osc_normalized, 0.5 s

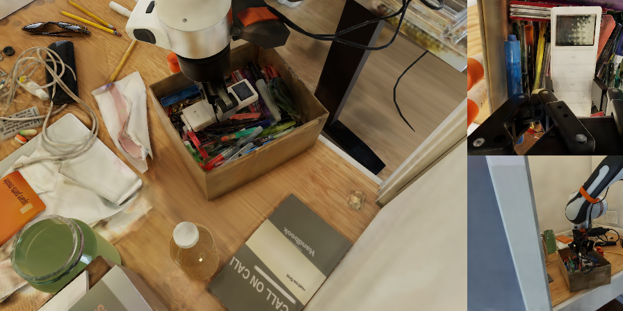R 641 88 75, -7 2 -100, 18 98 0, 43. Camera 835 373 572, -28 -34 -89, -77 64 0

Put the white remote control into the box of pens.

[0.000, 0.000, 0.000, 0.000, 0.000, 0.000, -0.27]
